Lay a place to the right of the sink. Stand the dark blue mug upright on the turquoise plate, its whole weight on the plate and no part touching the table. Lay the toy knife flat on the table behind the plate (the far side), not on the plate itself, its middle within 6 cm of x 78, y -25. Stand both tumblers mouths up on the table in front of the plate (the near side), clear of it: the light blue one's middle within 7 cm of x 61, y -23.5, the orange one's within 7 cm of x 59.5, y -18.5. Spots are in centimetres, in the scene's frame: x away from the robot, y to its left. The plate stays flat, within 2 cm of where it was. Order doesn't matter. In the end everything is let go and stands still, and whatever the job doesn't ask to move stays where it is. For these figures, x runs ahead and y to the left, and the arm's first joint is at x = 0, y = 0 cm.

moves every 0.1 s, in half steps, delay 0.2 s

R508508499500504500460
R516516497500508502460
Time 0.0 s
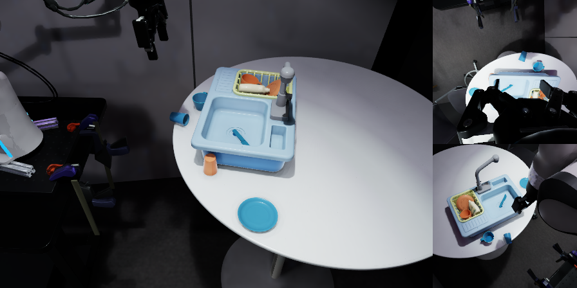C544 R468600431512599501517497599087e343506429

R537536491500518502460
R559552488500528502462
R557546488500526502471
R564554484501528504480
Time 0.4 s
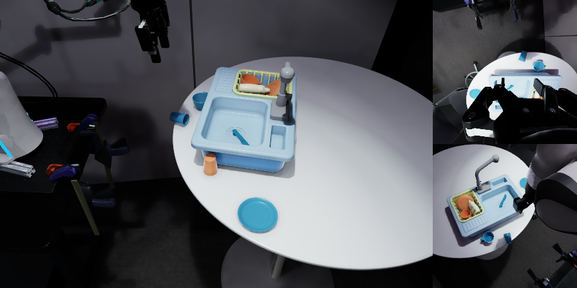C544 R470603431511599501523497597057e347506429

R570556483501530504489
R572554483499532504500
R576560482499534504500
R580564482499534504500
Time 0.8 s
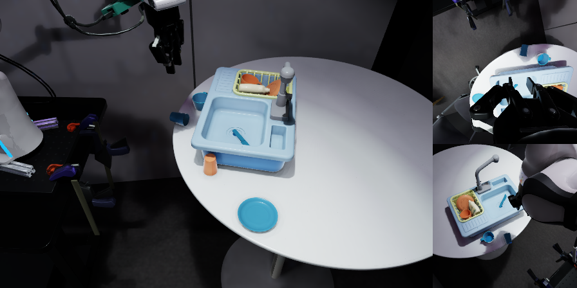C544 R478612429509600501537496593037e359506429

R578560480499532504500
R580562480499534504500
R582564479499536504500
R578560480498534502500
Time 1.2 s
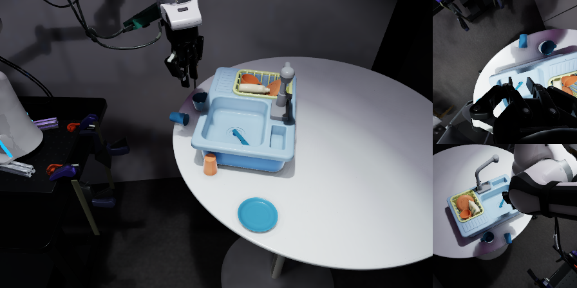C544 R487621427506600500552496586037e373509428

R578564480498534502500
R580566480499534504500
R575562478499532504500
R579564478499534504500
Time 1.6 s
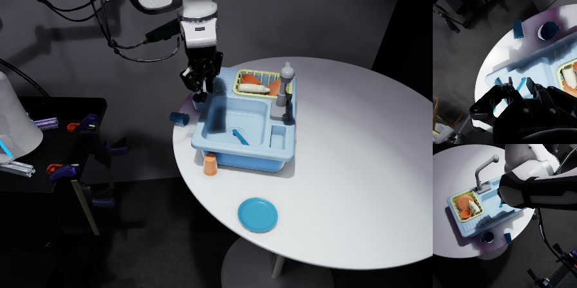C544 R497630426504600500565497576037e386513427

R581566477499536504500
R577562478498534502500
R574562481499532504500
R566560484499528504500
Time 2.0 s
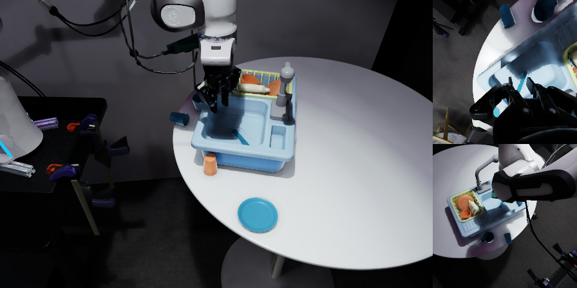C544 R507639423502600501577498563037e398520426

R559554488499524504500
R545542490499520504500
R533536494498516502500
R524530496498512502500
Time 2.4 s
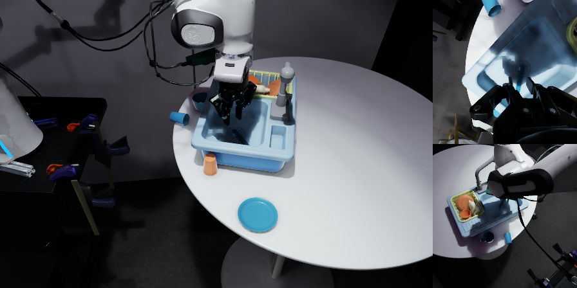C544 R515648421501600501584499554037e407527425

R516526497498510502500
R514522498498508502500
R512520498498508502500
R512518498498506502500
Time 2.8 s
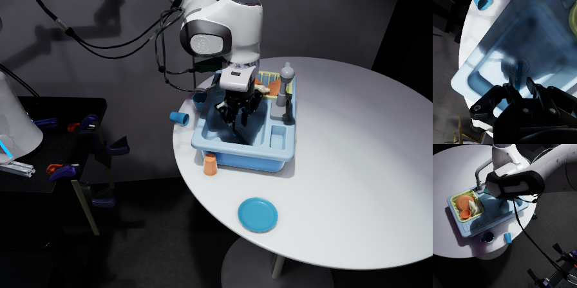C544 R518652421500600500587500550037e411531425

R508518499
R506518499
R504516497
R502510498
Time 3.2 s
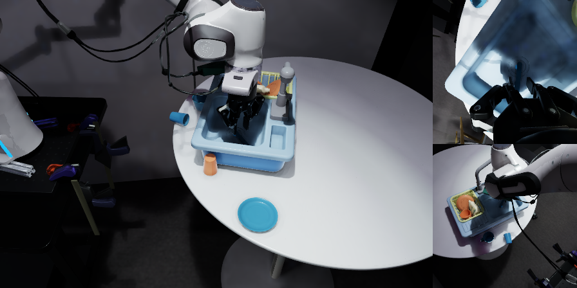C544 R519655421500600500587500549037e413533425

R502506498
hold
hold
hold
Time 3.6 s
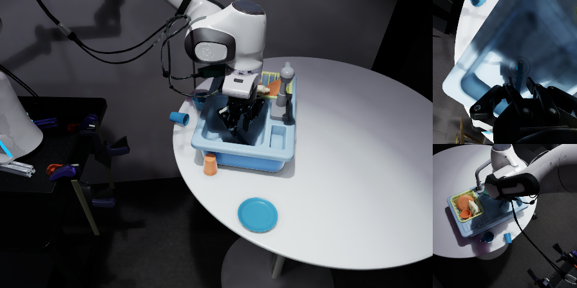C544 R519656420499600500587501549037e413534425

hold
hold
hold
hold
hold
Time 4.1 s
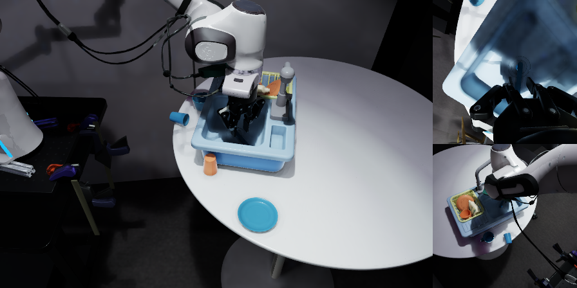C544 R519656420499600499588501548037e414534426

hold
R502504502
R505508503
R505518505
R507526505
R507530505502498500500
R507528503
R504524501
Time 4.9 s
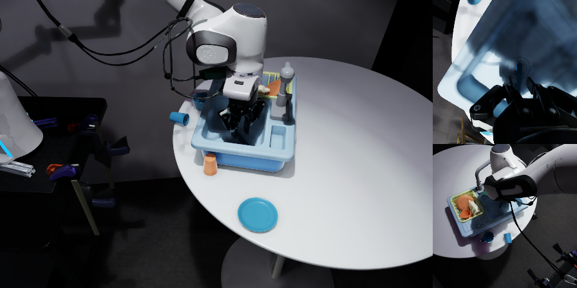C544 R519659421499600500588501548037e415535426

R504520501
R502518502
R500500500500500500500
hold
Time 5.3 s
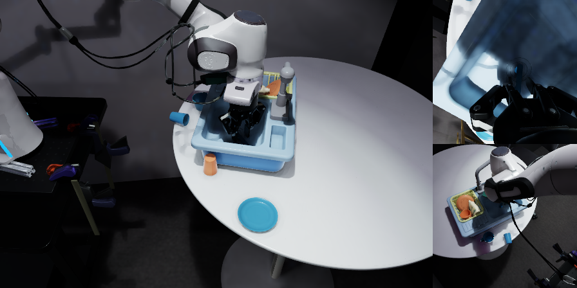C544 R520662421499600500588501547037e416537426

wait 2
R498502500
R498504500
R498506500
R498510500
R498510500
R498512500
R498512500
R498512500
R498512500
R498512500
R498512500
R498512500
R498512500
R498512500
R498506500500500500462
R500500500500500500462
R498500500500500500464
R496502501500500502474
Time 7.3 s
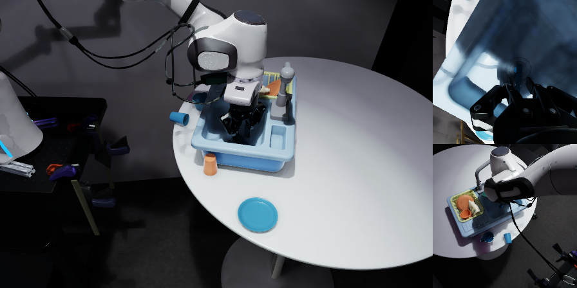C544 R520661421500600500588500547026e416537426

R496502501500500502483
R496502501500500502489
R494502501500500502489
R494502501500500502489
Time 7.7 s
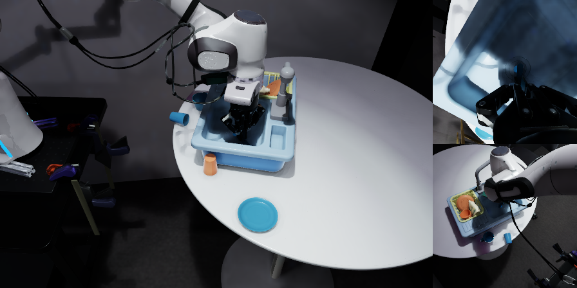C544 R521661421500600500588500547011e416537426

R496502501
R496502501
R496502501
R496502501
R496502501
R496502501
R496492501
R496484501
R494458501
R494430501
R492392499
R489358498
R481332493499502496490
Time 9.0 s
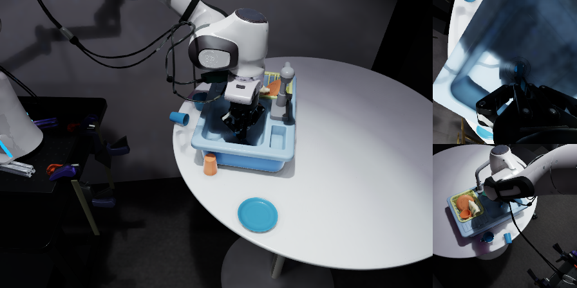C544 R520658421498600500588501547011e414535426

R473320486501506496490
R472364489501506496490
R469368477501508496490
R468370469501512494490
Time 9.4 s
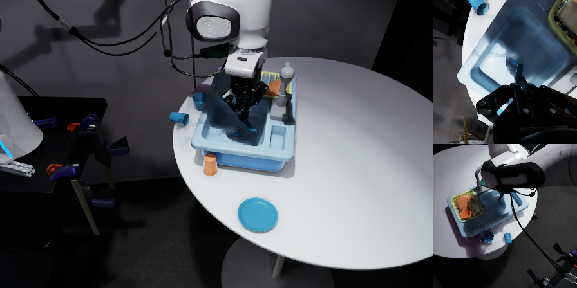C544 R520637420500600500589500546011e408528426

R472366446501518492490
R477360429502520489490
R489382417502520489490
R500408411503518491490
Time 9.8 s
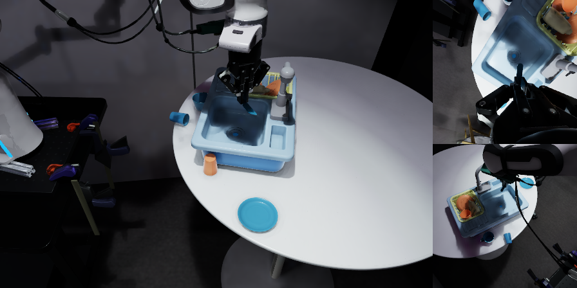C544 R519621414503600500592497539011e401523425

R511432415503516491490
R524458419503514493490
R536474418503514493490
R546486417503512493490
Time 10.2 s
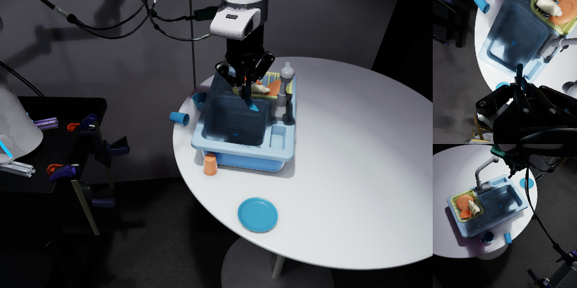C544 R519610401507600501595493530011e399521422

R554506417501512492490
R559518418501512492490
R563526422501512492490
R553514444501508492490
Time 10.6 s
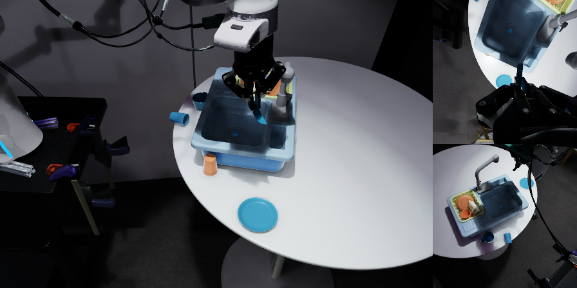C544 R524612389509600502597491522011e403525419

R556522447500508490490
R558530449500508488490
R563540442500512486490
R552528452500510488490
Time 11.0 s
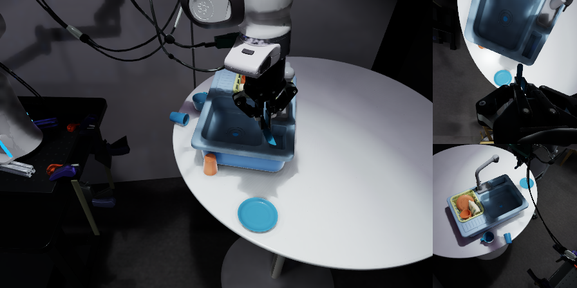C544 R530619382510599502598489518011e409531415

R551536454500510488490
R551540458500512488490
R555550456500514486490
R546536463498510488490
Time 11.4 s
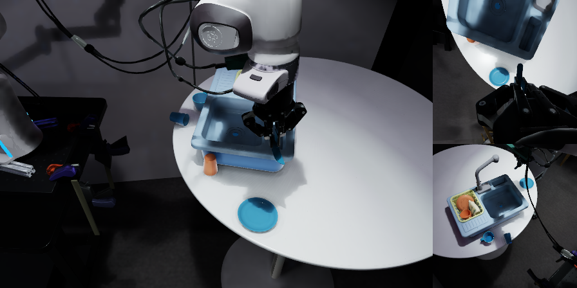C544 R535628377513599503598487513011e414537413

R542542464498510488490
R543548466498512488490
R545558466500514488490
R539542471498510488490
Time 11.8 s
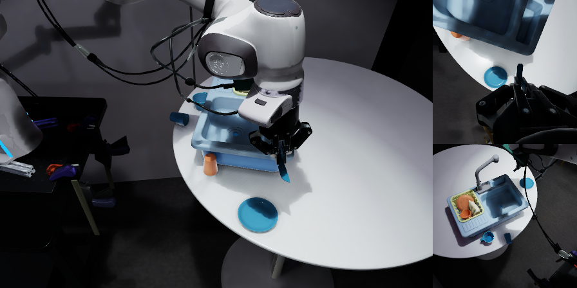C544 R539638374516599502598484508011e419544411

R539546471498508490490
R538550473498508490490
R540560473498508488490
R536542473498506490490
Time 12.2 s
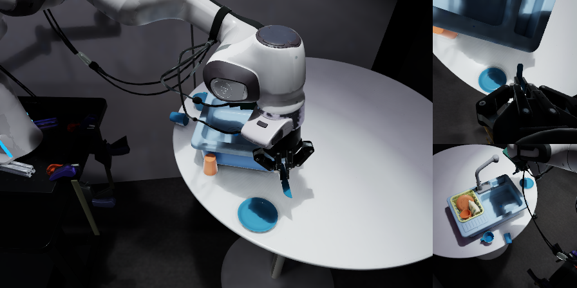C544 R542649372517599501598483503011e422550410

R532544476498504490490
R533540478498504490490
R531536478498504490490
R529530481499504492490
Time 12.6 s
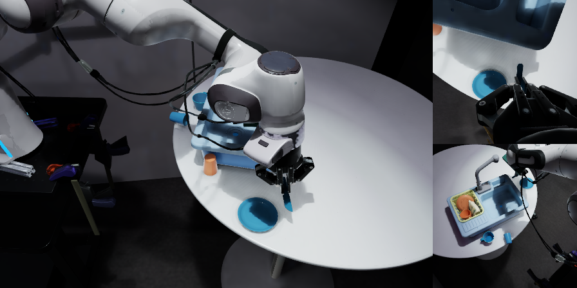C544 R544659370518598501598482502011e425557409

R527524483501502492490
R525514483501502492490
R525508483500502490490
R523502484498502490490
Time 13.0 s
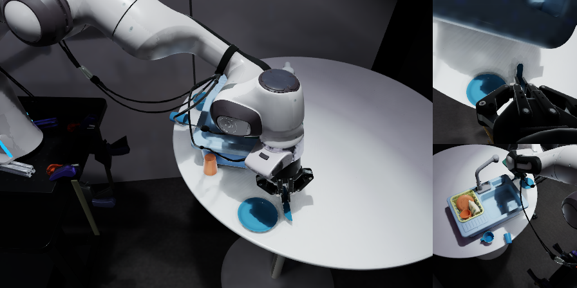C544 R545667370518598501598482501011e427563408

R522498486498500490490
R520496488501500492490
R518496489501500492490
R518498489501500492490
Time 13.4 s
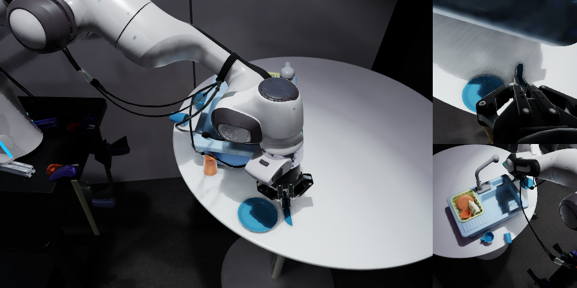C544 R546670369518598500598482501011e428565408

R516500489501500492490
R514500489501500494490
R512500490501500494490
R512500490501500494490
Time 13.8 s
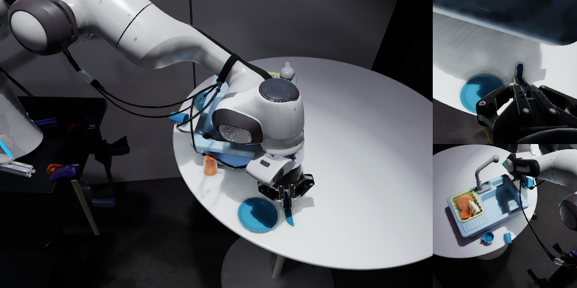C544 R547670369519598500598481501011e428566408

R510500490501500494490
R510500490501500494490
R510500490501500494490
R510500490501500494490
R510500490501500494490
R510492490501500494540
R510482490501500494540
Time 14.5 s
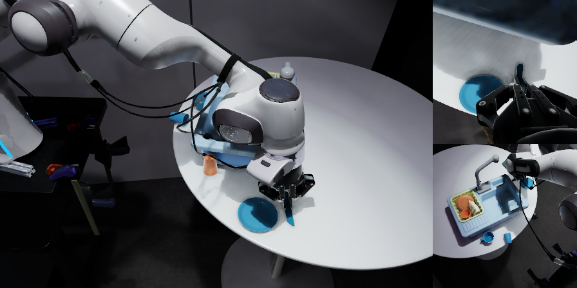C544 R547670369519598500598481501011e428566408

R505458491501498494540
R497434494499494494540
R474404503497484492540
R449376511495474493540
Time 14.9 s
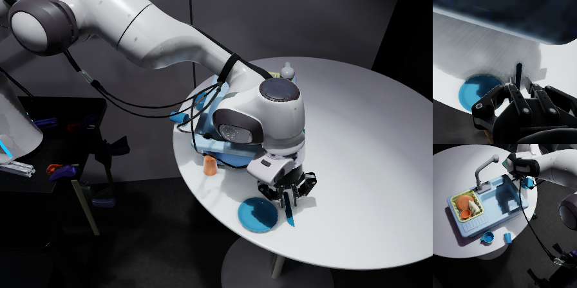C544 R548669369520598500598480501037e428564408

R416366529491462494538
R388366544489454494529
R400400540491464495520
R394420545491466497512
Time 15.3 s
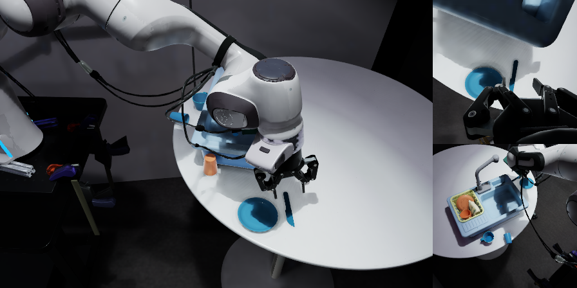C544 R544655370523597500596477515071e423553409

R397432547489466496500
R401438546489466496500
R397438551487464494500
R398436555487462494500
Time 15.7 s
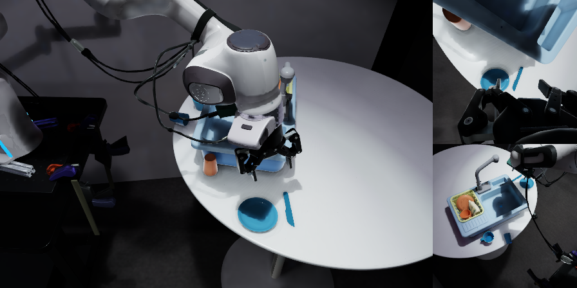C544 R533648377523597501593478529083e414538412

R400438554486464492500
R401440558486464492500
R401442560486464492500
R405446560486464492500
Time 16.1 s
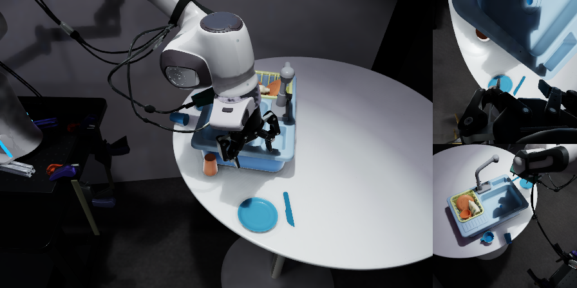C544 R522643385524597501587478544083e405527415

R408448563486464492500
R408450565486462490500
R414454562486464490500
R414456564486464490500
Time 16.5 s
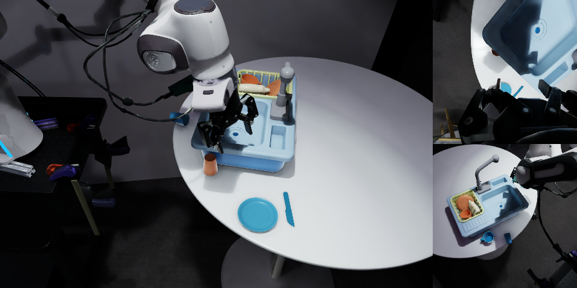C544 R512639394524597502579479557083e396520418

R416458566484462491500
R420458563484464491500
R422460567486464490500
R423462569486462488500
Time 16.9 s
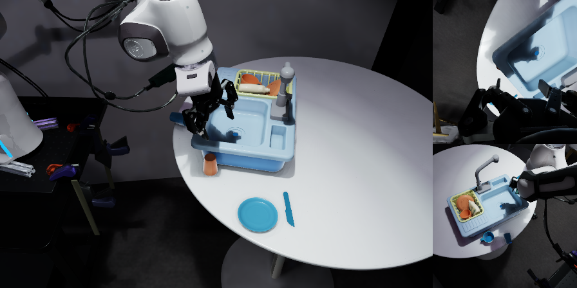C544 R502637405525597502569481570083e387514422

R428462566486464488500
R431466569486464488500
R431466571486464488500
R437468568486464488500
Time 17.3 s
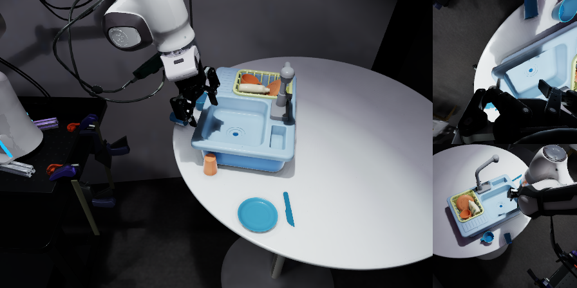C544 R493636416526597503557482580083e379511425

R440470572486464488500
R442472573486462488500
R448472570486464488500
R452476572485464486500
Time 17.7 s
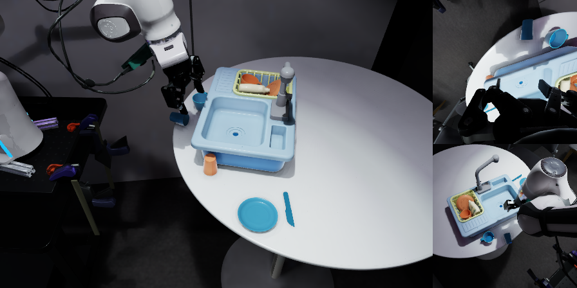C544 R486636429527596504544484589083e372509428

R456478575485462486500
R460480572485464486500
R469486577485462486500
R477490577485462486500
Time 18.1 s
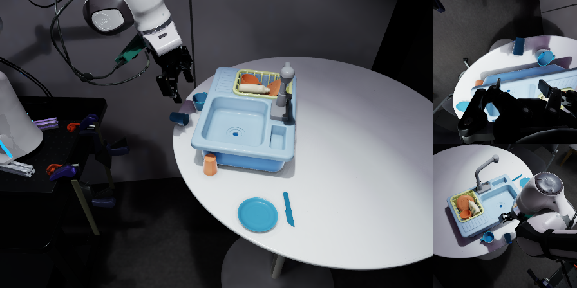C544 R480636442527596504529487595083e368508431

R483494578487462486500
R498504578488462488500
R512514577488462488500
R524522575490464488500
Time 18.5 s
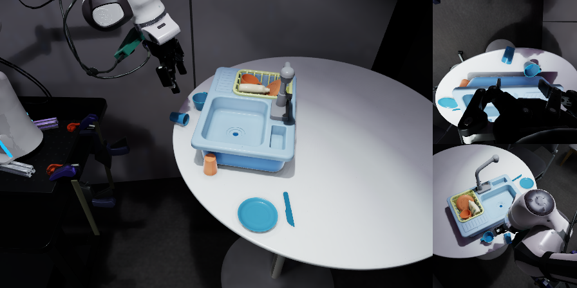C544 R476637454529596504511492599083e368508433

R538534566492468489500
R549538556494470491500
R553538547496474491500
R549528538499478492500
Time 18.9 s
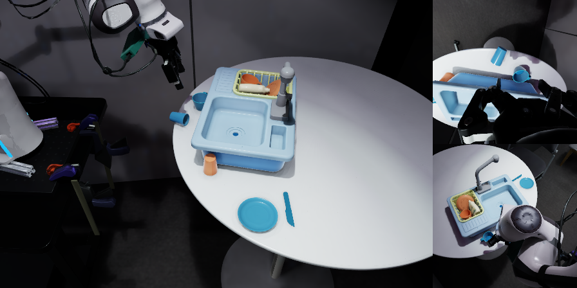C544 R477643464530595504495498600083e375510433

R544524529499484492500
R536516522499488492500
R532510519498490490500
R527506515500492490500
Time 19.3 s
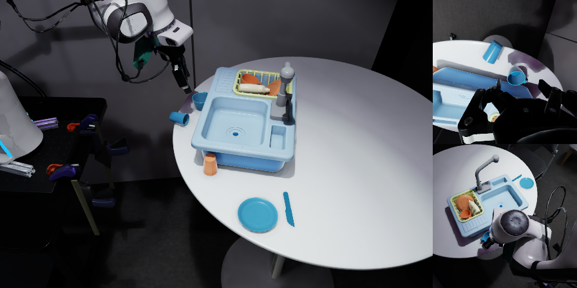C544 R482650467530595504487500599083e384513433

R525502514501492492500
R522500512501492492500
R521498513503494491500
R518498511503494491500
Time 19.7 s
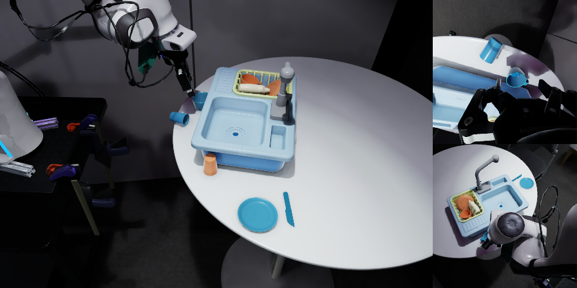C544 R483654468530595504485500599083e389515434

R516496511503494491500
R516490509503496491500
R516486509503496491500
R514482510501496492500
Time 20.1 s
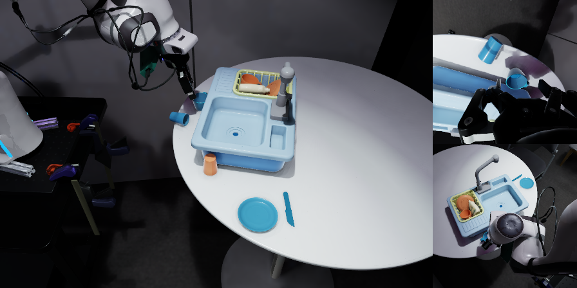C544 R484656468530595505484500599083e391516434

R514480510501496492500
R512480510501496492500
R512480510503496491500
R509482506501496494500
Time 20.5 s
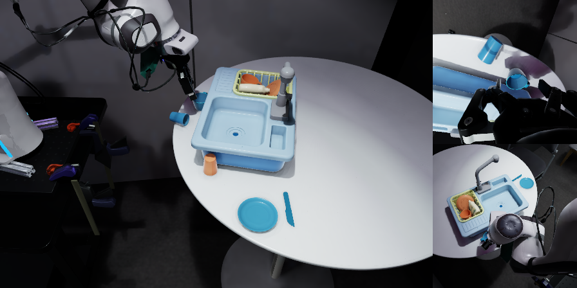C544 R484656469531595505484501599083e391516434

R505486503
R502490500
R500492498
R498494498
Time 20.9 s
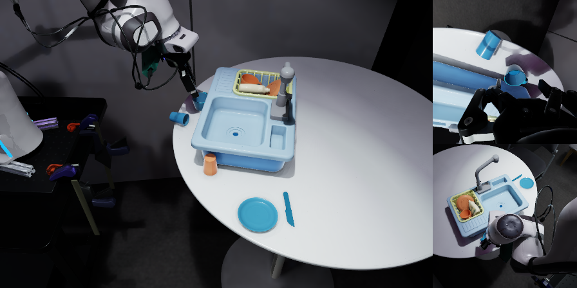C544 R486655470533594506482500598083e391516435

R498494498
R496496499
R495498497
R493500497
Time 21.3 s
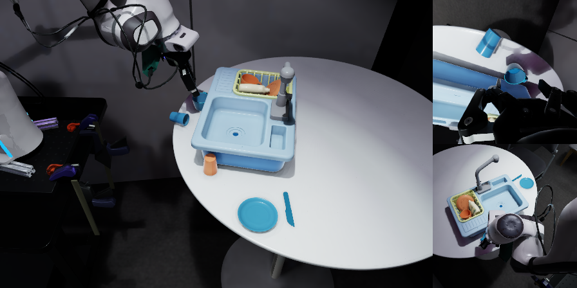C544 R486654470534594506482500598083e391516435

R493502497
R493502497
R493502497
R496500499
hold
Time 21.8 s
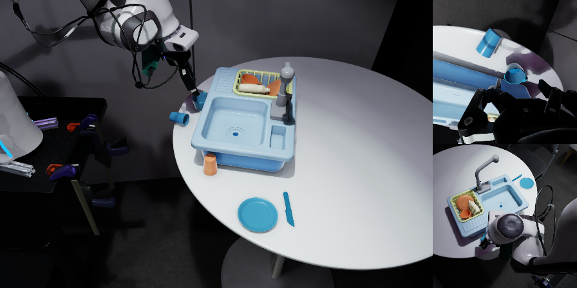C544 R486654470534594506482500598083e390516434

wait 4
R502506500
R504510499
R508522499
R514534498
R518548501
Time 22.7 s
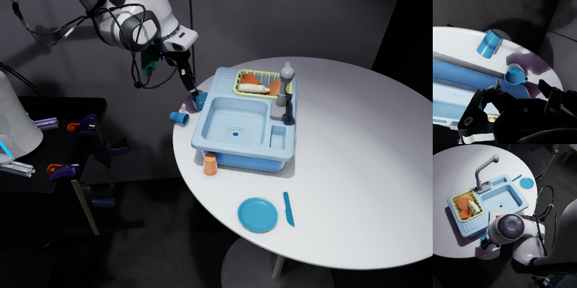C544 R485654469534594505482501598083e391516435

R523552506
R531552513
R531542515
R531538515
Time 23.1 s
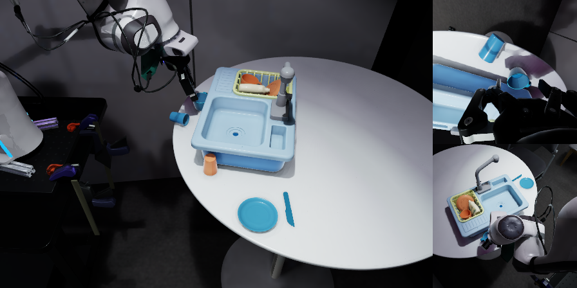C544 R485658468532595504483502599083e393517435

R531534515
R531534513
R529534513
R529532513
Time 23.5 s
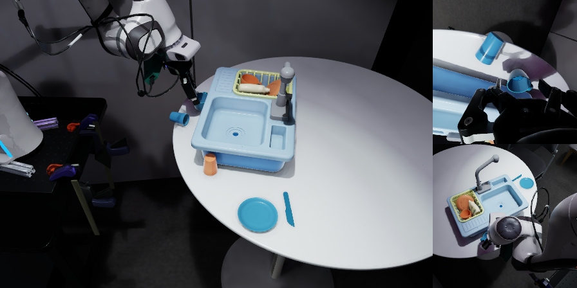C544 R486662468532595504483501599083e396520437

R527532514
R524526512
R522522512
R522518510
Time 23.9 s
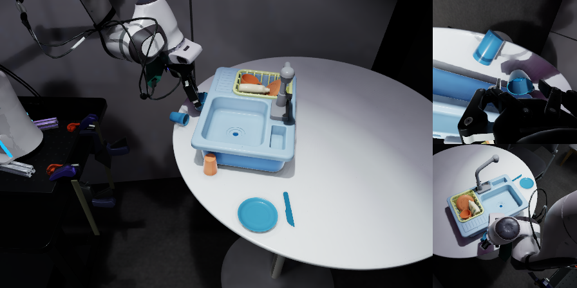C544 R487664468532595504483501599083e398521438

R520516511
R520516511
R520516511
R516516509
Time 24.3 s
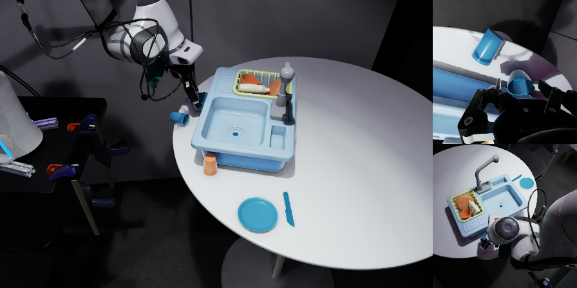C544 R488664469532595504483501599083e399522438

R511514506
R507508503
R504502501
hold
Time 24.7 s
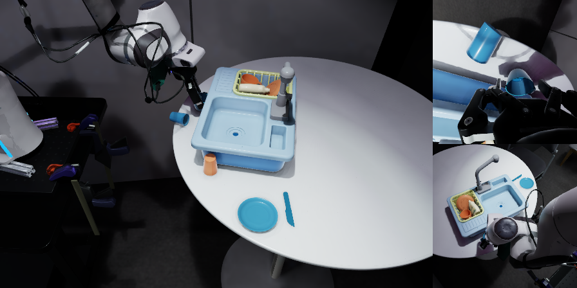C544 R490667470533594505482501598083e401523439

R498494498
R496496499
R496496499
R496496499
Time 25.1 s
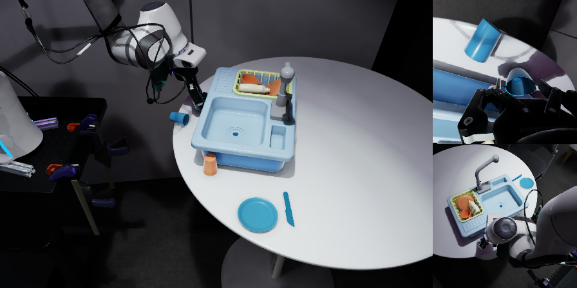C544 R491667470533594506482500598083e402524439

R496496499
R496496499
R496496499
R496496499
R496496499
R496496499
R496496499
R496498499
R493500497
R496500499
R496500499
hold
